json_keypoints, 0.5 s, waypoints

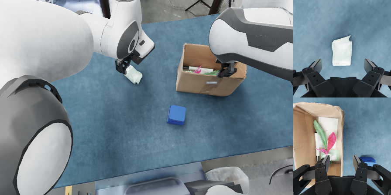R 437 -306 220, 0 0 -100, -96 29 0, 48. L 576 -18 91, -1 0 -100, -65 76 1, 85. Camera 148 3 758, 38 -8 -92, -17 -98 1
{"right": {"points": [437.1, -305.9, 340.4, 469.3, -316.1, 220.4, 404.5, -296.3, 220.4]}, "left": {"points": [576.4, -18.6, 211.4, 541.8, 21.6, 91.7, 609.9, -58.3, 91.2]}}

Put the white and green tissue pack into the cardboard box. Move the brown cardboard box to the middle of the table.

{"right": {"points": [436.8, -305.8, 337.7, 469.0, -316.0, 217.7, 403.9, -296.1, 217.8]}, "left": {"points": [578.7, -18.1, 154.9, 544.2, 21.9, 35.1, 612.4, -57.8, 34.8]}}
